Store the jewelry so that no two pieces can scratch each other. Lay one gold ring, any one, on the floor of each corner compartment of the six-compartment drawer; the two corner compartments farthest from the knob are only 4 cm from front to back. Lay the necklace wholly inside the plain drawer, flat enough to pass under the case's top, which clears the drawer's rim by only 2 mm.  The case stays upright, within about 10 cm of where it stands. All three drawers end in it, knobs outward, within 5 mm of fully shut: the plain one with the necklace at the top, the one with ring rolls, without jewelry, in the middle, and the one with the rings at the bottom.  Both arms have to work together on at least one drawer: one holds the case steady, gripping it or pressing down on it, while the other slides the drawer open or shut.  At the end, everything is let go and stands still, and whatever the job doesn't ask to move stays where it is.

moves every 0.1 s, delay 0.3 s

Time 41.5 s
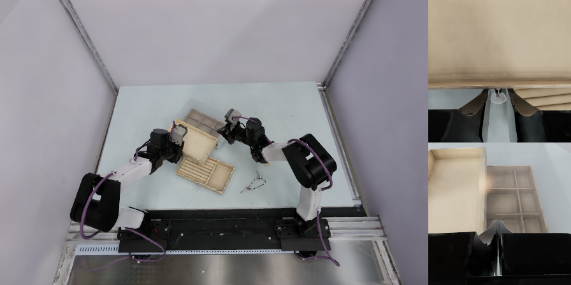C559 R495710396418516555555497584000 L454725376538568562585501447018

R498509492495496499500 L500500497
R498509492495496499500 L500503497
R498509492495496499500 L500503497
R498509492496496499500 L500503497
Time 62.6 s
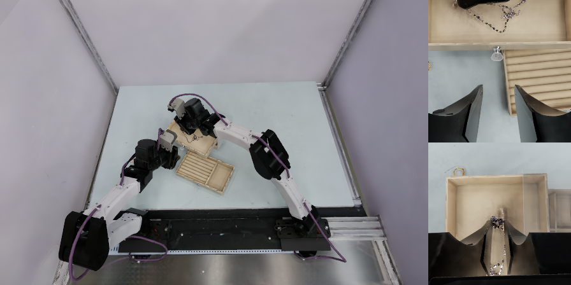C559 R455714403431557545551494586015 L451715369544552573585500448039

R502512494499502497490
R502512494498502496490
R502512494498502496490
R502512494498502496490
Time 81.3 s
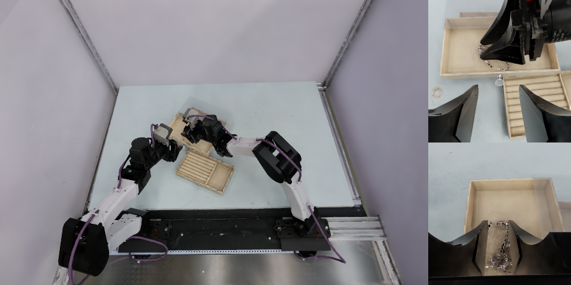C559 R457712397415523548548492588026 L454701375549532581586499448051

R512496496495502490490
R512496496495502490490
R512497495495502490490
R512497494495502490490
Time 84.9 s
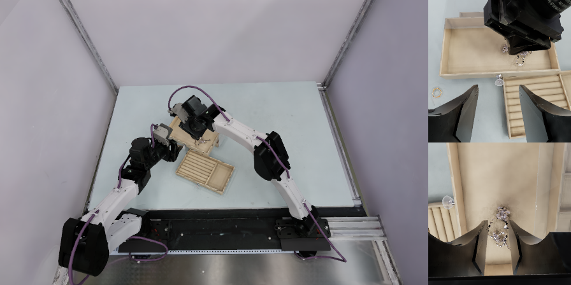C559 R470713392455583534548491587026 L454701375549532581586499448051

R510512492495500494490
R510512492495500495490
R509512492495500495490
R508511493496501496490
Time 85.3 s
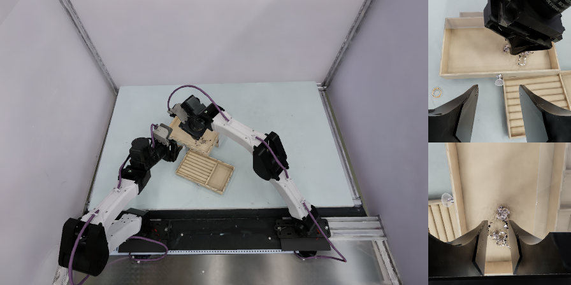C559 R470713392457584533548490587026 L454701375549532581586499448051

R508511494496501496490
R508511494496500496490
R508511494496500496490
R507510495497500496490
R506510495497500497490
R506510495497500497490
R506510495497501497490
R506509495497501497490
R506509495497500497490
R506509495497500497490
R506509495497501497490
R506509495497500497490
R506509495497500497490
R506509495497501497490
R502507498499500499490
R497504501500500502490
R495504502501500503490
R493502503501500504490
R493502503501500504490
R492502503502500505490
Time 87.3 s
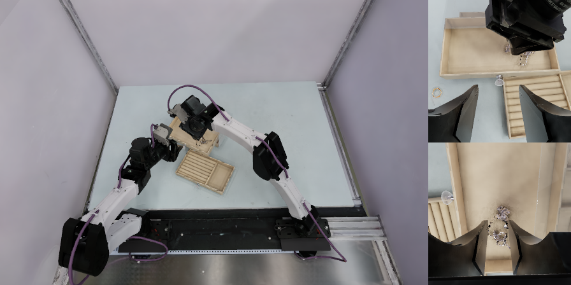C559 R470714392458584533548490587026 L454701375549532581586499448051

R488497506503499507488
R485491511506500509494
R484490511506500509495
R500500500500500500495
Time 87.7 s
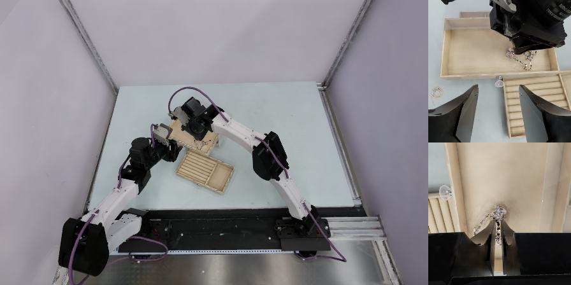C559 R472716390459586531547491588006 L454701375549532581586499448051

hold
hold
R498499501
R498499501
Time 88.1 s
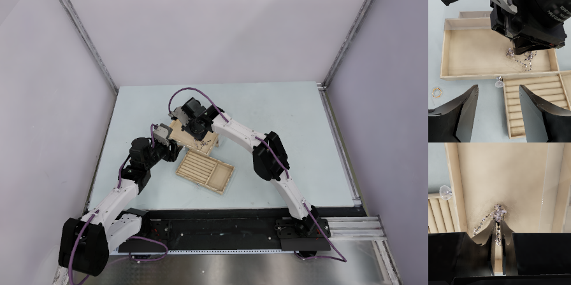C559 R471716390459586531547491588005 L454701375549532581586499448051

R498499501
R498499501
R498499501
R498499501
R498499501
R498499501
R498499501
R498499501
R498499501
R498499501
R498499501
R498499501
R498499501
R498499501
R497495502501500502496
R496491503502500503496
R493490505502500503496
R489489507503500504496
R485490509504499505496
R481492511504499506496
R478493513505499507496
R474494515506499508496
R472496516506499508496
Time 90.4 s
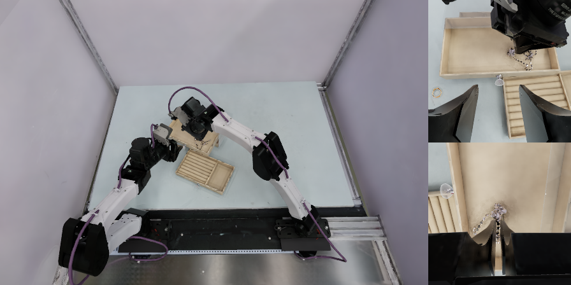C559 R472716390460587530547491588005 L454701375549532581586499448051

R471497517507499509496
R473497516506499508496
R476498514506499508497
R477497514506499508497
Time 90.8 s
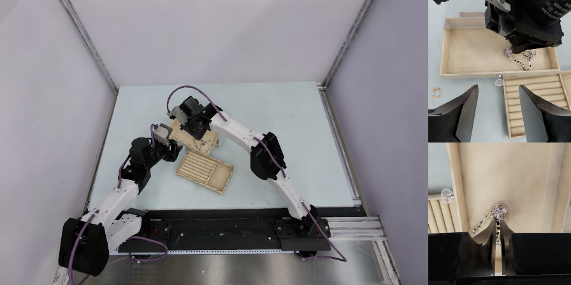C559 R470716391460587530547491588004 L454701375549532581586499448051

R480498512506499508497
R480498512506499508517
R480498512506499508517
R480498512506499508515
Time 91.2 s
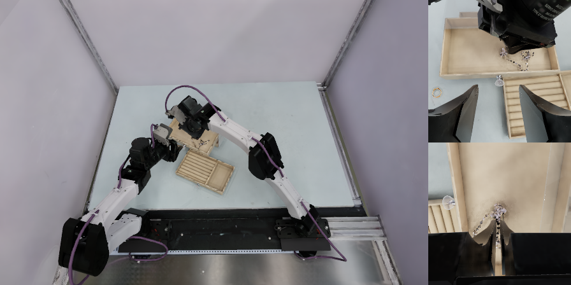C559 R469716391459586530547491588004 L454701375549532581586499448051

R478488514507499509500
R478484515508499510500
R480484513507499509500
R481484512507499509500
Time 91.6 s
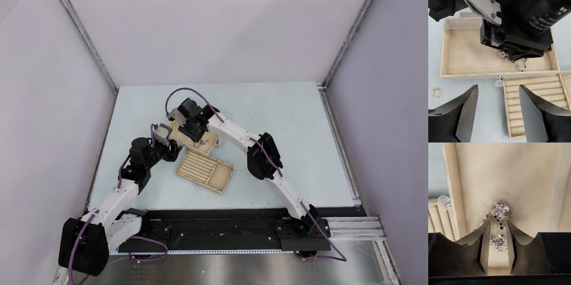C559 R469719391461587530547491588020 L454701375549532581586499448051

R482471512508499511500
R484457510510499512500
R488445508510500513500
R490435507511500513500
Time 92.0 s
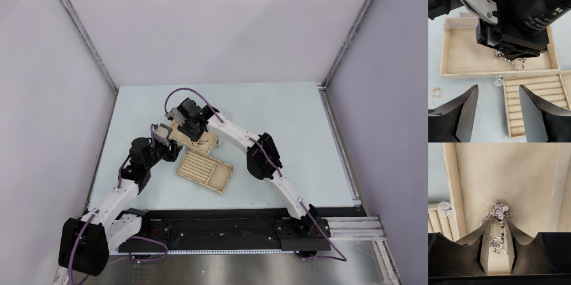C559 R467719392460586531547491588020 L454701375549532581586499448051

R492433505511500513500
R492430505511500513500
R492434505510500513500
R493441505509500511500
